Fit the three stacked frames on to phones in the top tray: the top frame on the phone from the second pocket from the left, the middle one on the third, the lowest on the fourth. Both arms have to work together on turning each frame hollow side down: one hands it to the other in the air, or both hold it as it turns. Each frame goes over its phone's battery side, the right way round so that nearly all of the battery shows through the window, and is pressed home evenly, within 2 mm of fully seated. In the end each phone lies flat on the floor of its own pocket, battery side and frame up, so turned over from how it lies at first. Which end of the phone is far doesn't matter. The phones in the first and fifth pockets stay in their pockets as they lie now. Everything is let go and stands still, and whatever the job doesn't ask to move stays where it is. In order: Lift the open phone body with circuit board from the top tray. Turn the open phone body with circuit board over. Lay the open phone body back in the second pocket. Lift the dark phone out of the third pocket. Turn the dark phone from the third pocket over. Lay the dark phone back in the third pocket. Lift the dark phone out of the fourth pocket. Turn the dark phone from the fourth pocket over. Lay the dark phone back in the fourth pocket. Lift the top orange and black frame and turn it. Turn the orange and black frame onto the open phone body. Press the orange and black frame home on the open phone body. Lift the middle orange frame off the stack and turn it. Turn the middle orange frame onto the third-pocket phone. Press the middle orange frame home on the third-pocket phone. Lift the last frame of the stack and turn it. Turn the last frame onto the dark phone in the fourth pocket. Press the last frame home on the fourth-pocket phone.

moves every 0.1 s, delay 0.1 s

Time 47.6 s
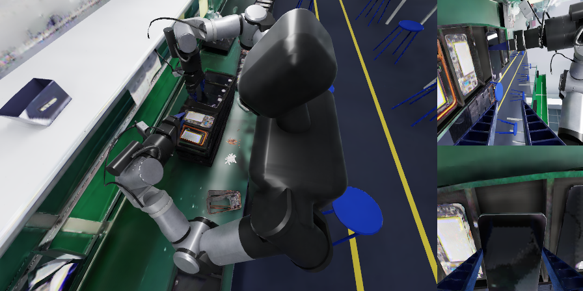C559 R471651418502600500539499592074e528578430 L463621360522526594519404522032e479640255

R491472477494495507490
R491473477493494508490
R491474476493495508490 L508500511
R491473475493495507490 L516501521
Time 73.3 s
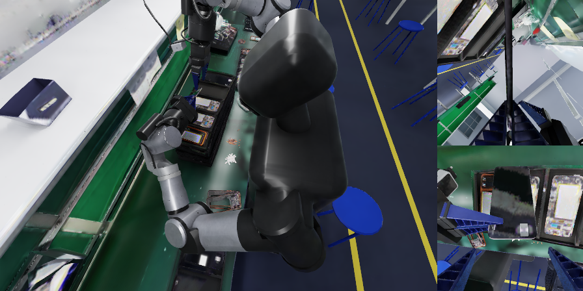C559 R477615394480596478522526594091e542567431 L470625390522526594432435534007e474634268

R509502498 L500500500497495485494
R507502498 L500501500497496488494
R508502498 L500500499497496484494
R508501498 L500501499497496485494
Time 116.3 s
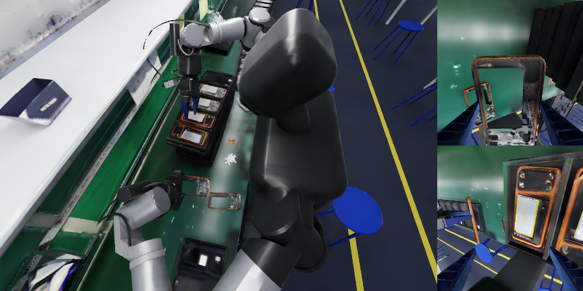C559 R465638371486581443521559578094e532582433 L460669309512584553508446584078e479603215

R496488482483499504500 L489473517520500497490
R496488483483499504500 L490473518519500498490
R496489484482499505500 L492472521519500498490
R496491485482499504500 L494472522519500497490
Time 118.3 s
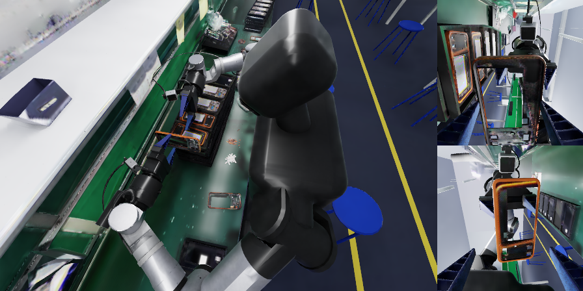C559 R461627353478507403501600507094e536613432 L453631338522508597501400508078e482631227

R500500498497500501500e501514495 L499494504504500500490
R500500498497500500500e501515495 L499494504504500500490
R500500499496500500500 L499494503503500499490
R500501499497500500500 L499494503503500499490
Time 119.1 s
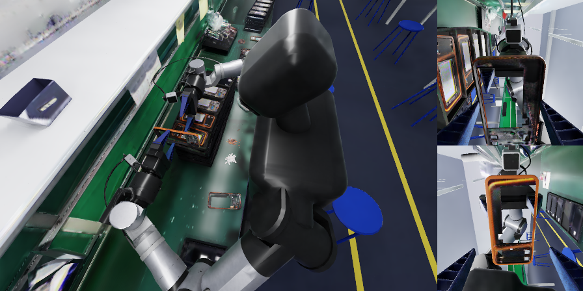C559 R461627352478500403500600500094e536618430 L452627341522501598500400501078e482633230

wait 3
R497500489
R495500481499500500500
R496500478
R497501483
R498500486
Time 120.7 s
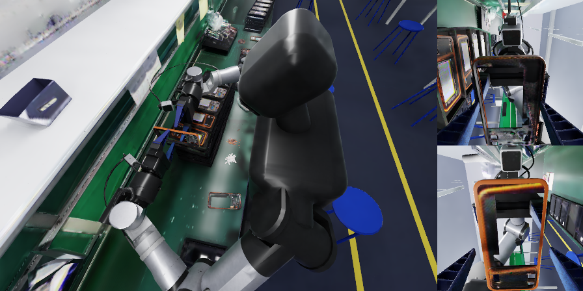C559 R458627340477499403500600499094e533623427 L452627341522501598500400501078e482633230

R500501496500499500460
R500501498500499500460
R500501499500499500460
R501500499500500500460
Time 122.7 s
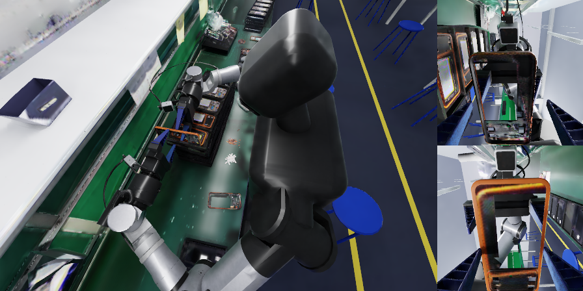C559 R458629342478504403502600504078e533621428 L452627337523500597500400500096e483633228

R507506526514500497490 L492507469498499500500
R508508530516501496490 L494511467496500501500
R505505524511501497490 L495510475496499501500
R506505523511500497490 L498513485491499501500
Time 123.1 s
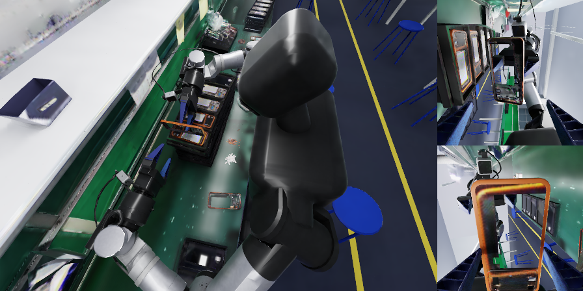C559 R461632353477525406507597524078e537609433 L450629325523504597501400504096e485630222

R508508530515500496490 L502519488486499501500
R504504525512501498490 L502515492489499501500
R505505524512501497490 L504517492488499502500
R507508530515500496490 L505524490485499502500
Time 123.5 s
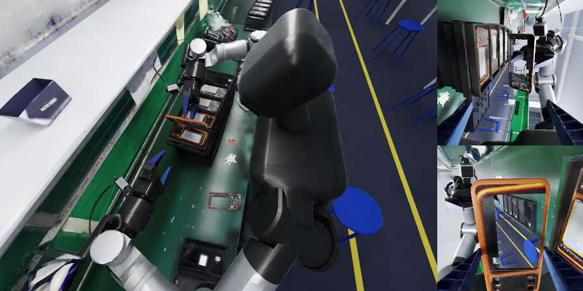C559 R463635364478542412512591540078e539601435 L450635320521519596502402519096e486625218

R504504524512500498490e502489501 L503518492489500502500e501492494
R504505524511501497490 L503518492488500501500
R507506530514501496490 L504522490485499502500
R504503525512501497490 L504517492489499502500
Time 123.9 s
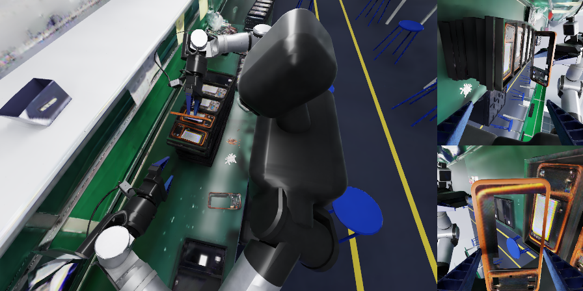C559 R466639375481559422517580557078e540596436 L451644317519538591504408538096e486620214

R505504523512500497490 L505517493489500501500
R507507530515500496490 L504523490485499502500
R505504524511501498490 L503517492489499502500
R505504524511501497490 L504517492489500502500
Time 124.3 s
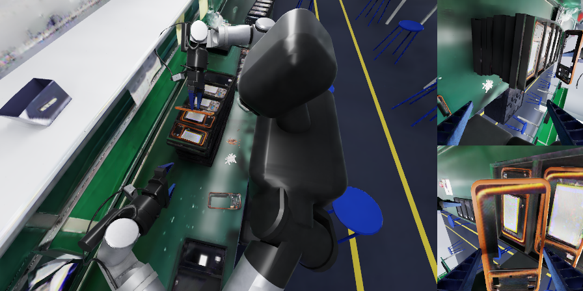C559 R469641386484574435521567571078e540590436 L453652313517554582505416554096e486614212

R507507531515501496490 L505522490485499502500
R504503524511501498490 L505516493489500502500
R505504524511500497490 L506516494489500502500
R507508531515500495490 L507521492485499502500
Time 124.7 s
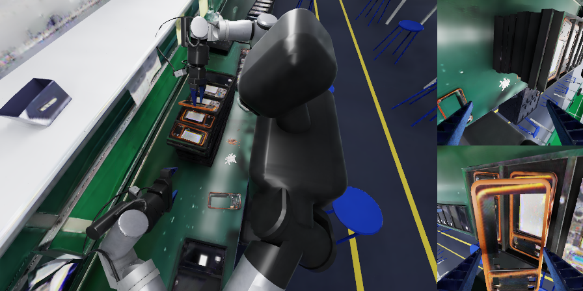C559 R471644397487585449525553581078e540587436 L455659310515568572507427568096e485610212

R504504523512501497490 L507515495489500501500
R505504522511501497490 L508515495488500501500
R508507531515501496490 L509520492484499502500
R505504523511500497490 L509514495489500502500
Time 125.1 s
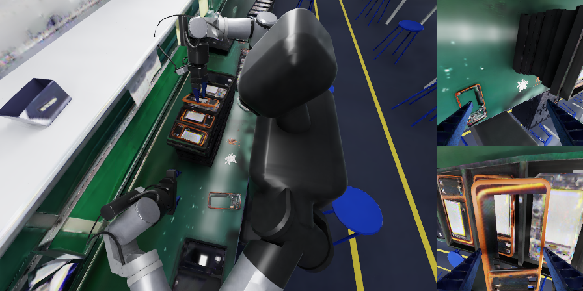C559 R474647408491594466529535589078e539586435 L457666307512581558506441581096e482608213

R504507516511500497490 L513518496490500502500
R504513518516500496490 L517527493486499502500
R504510511511499497490 L516520496490501501500
R501510503508499497490 L518518498492500501500e497510507
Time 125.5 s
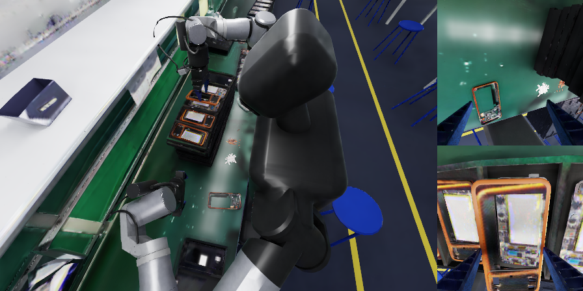C559 R476652416496599485530516594078e537585435 L462675305509590543507456590096e480608216

R500515502511500496490 L521523497490498502500
R501518499512499496490 L529527498490500501500
R501510499507499498490 L518516498494501500500
R500502499 L519514500494500500500
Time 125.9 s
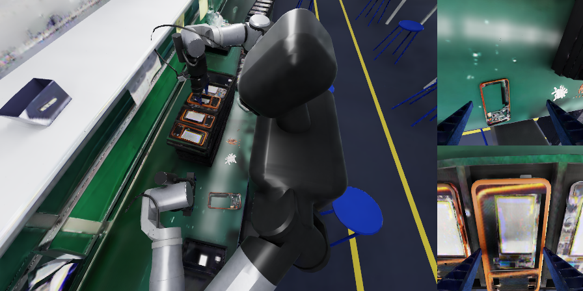C559 R476658417501600499531501595078e533587434 L470683304507595532506468595096e478612220

Re500492499 L523518500492498502500
Re500491499 L532522502491500501500
R500498502 L519513501494500501500
L519513501494500501500
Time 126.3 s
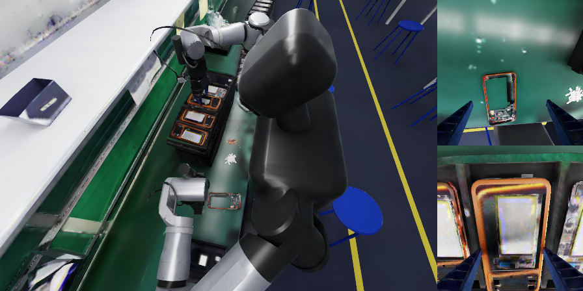C559 R476658417501600500530500595078e533586433 L479690304504598522505478597096e476618225

L523519501492499502500
L530520502492500501500
L519513501494500501500
L515510500495500500500
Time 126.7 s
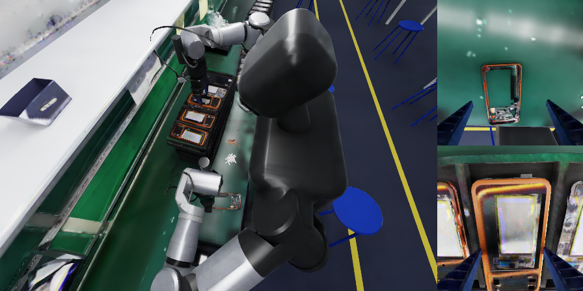C559 R476658417501600500530499595078e533586433 L488697305502599512503488599096e475624233

L513511500495499501500
Re500493499 L513511500495499501500
Re500492499 L511509500496500500500
L508507500497500500500
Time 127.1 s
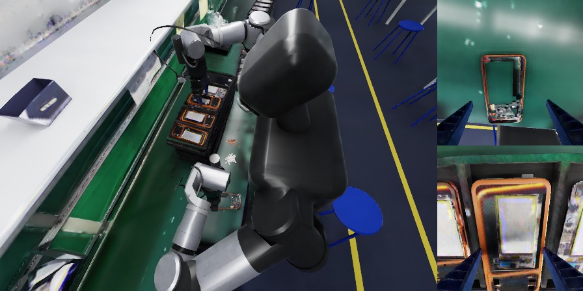C559 R476658417501600500530500595078e533584433 L494701305501600505503495600096e474629239

L506506500
L505505500498500501500e494496509
L505504499e493494509
L504503500498500501500
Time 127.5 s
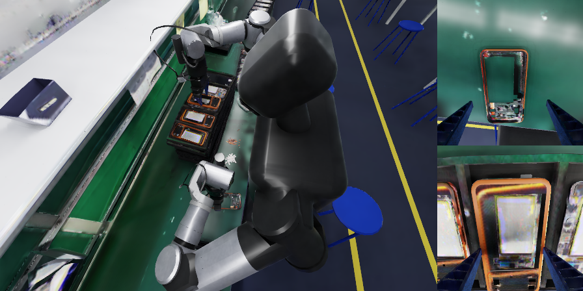C559 R476658417501600500530499595078e533584433 L496703305500600502502498600096e474630242

L505504500
L504504500498500500500
L502503499e496496506
Le496495503
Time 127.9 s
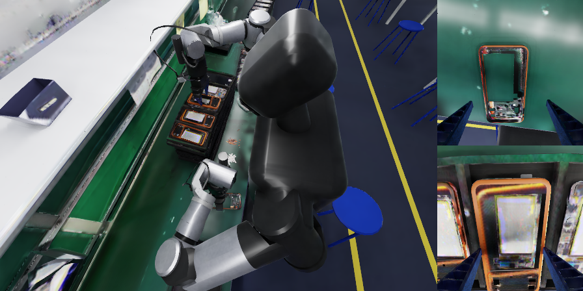C559 R476658417501600500530499595078e533584433 L498704305500600500502500600096e473630245

hold
hold
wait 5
R500506500
R499511500501501500490
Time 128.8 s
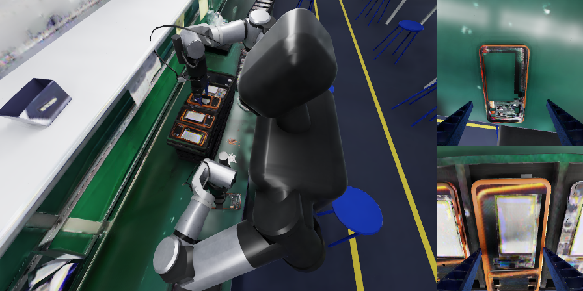C559 R476658417501600500531500595078e533584433 L498704305500600500502500600096e472629246

R501512500
R502510499
R501506500500500500514 Le496494502
R501503499 Le496494502
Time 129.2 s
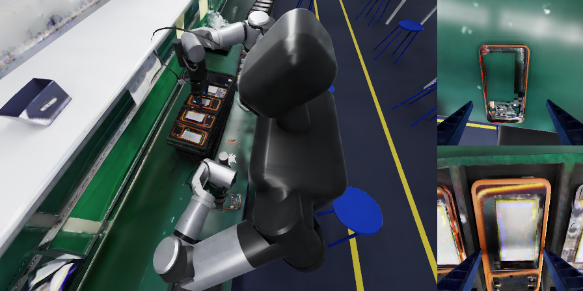C559 R476661418501600501531499595078e533585433 L498705305500600500502500600096e472629246

hold
R501501499499500500492
R501501499499500500492
R501502499500500499494
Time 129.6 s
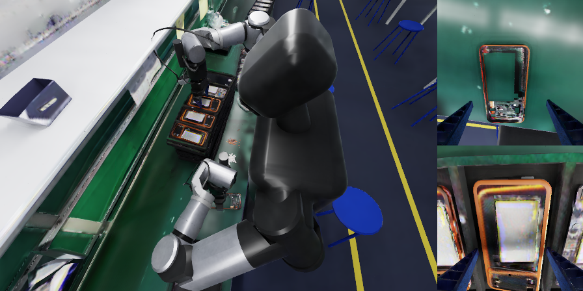C559 R476662418501600501531499595084e533585433 L498705305500600500502500600096e471627246

hold
hold
hold
R513495496
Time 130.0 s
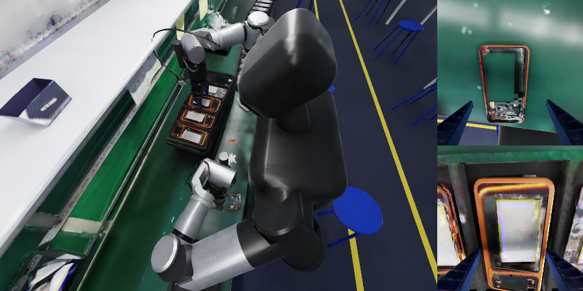C559 R476662417501600500531499595081e534584434 L498704305500600500503500600096e471627246

R527490492
R530489490
R516495494500499500474
R504499498500499500474
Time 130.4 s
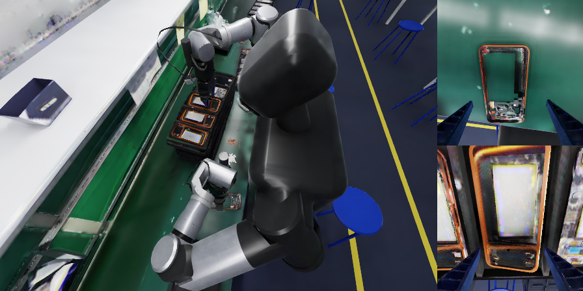C559 R485659415501600501531499595076e540581435 L498704305500600500502500600096e471627246

R500501499500499500485
hold
hold
hold
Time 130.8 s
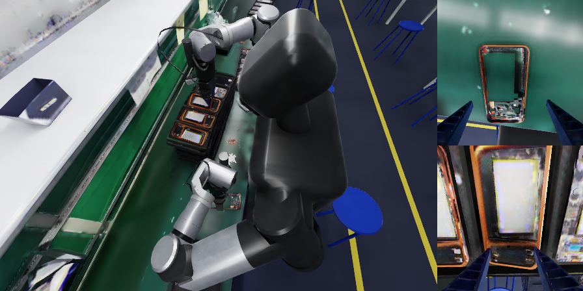C559 R486659414501600501531499595056e541581435 L498704305500600500502500600096e471627246

hold
R500505500
R500510500
R501510500 Le496494502
R502509500 Le496493502
R502507500
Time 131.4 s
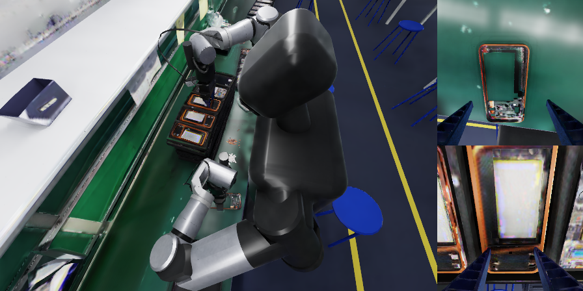C559 R485661414501600501530499595056e540581435 L498704305500600500502500600096e471626247

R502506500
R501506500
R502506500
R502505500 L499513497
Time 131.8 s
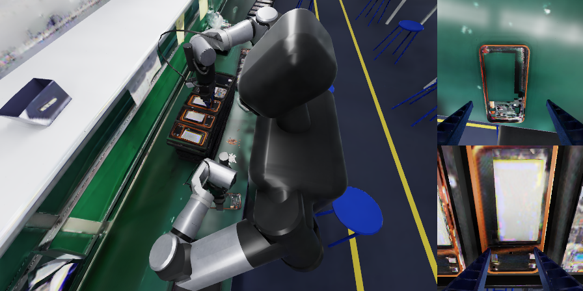C559 R485663414501600501530499595056e540582435 L498704305500600500502500600096e471626246

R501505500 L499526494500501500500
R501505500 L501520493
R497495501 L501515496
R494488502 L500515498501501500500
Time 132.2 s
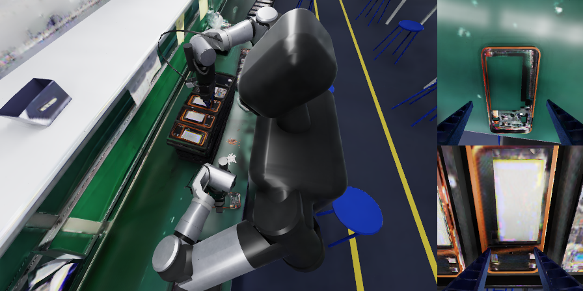C559 R485663414501600501530499595056e540582435 L498712304500600500503500600096e472628245

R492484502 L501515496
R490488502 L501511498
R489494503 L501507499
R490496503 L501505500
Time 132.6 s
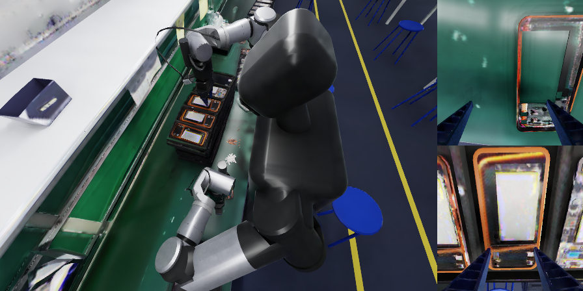C559 R482659415502600501530499595056e538582434 L498717303500600500504500600096e473630244

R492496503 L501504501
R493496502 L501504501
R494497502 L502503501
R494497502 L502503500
